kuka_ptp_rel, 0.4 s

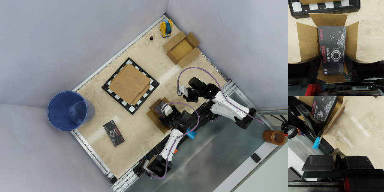R joints 11 60 52 -65 -28 -24, 155 -203 152, 14 51 -85, 66 -69 -30, 0. L joints -76 106 79 -51 -38 -73, 170 -41 97, 63 0 -78, 1 -100 1, 80. Camera 276 84 1353, 8 -7 -99, -66 -75 0

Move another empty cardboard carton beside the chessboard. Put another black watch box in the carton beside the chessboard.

L: PTP_REL {A1 2.40, A2 2.81, A3 -2.41, A4 5.14, A5 2.78, A6 0.99}
L: GRIP(69.8)
